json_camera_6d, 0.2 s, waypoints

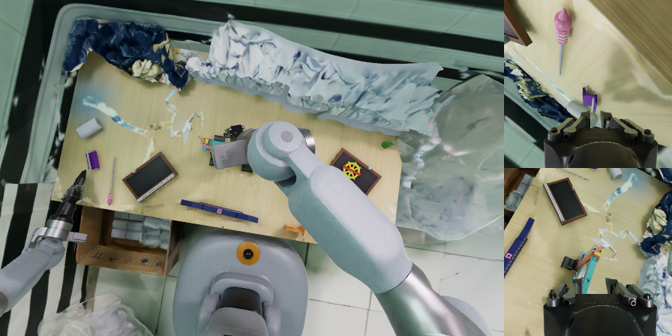R -68 -65 688, -36 -12 92, -16 -97 -19, 36. L -633 19 960, 9 -88 47, -78 23 58, 17. Camera 987, -1 -6 -100
{"right": {"position": [-0.068, -0.065, 0.688], "rotation": [-0.918, 0.217, -0.331, -0.160, -0.969, -0.191], "gripper": 0.036}, "left": {"position": [-0.633, 0.019, 0.960], "rotation": [0.616, 0.424, 0.664, -0.782, 0.230, 0.579], "gripper": 0.017}}

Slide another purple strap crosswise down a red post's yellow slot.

{"right": {"position": [-0.068, -0.065, 0.688], "rotation": [-0.915, 0.221, -0.338, -0.163, -0.968, -0.193], "gripper": 0.035}, "left": {"position": [-0.631, -0.004, 0.971], "rotation": [0.615, 0.425, 0.664, -0.783, 0.228, 0.579], "gripper": 0.016}}
